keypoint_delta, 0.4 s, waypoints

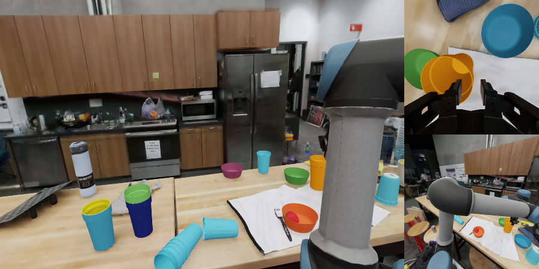R 545 367 842, -5 100 8, 57 9 -82, 28. Camera 540, -2 27 96, 100 6 0

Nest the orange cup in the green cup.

R500522502516503477484497523
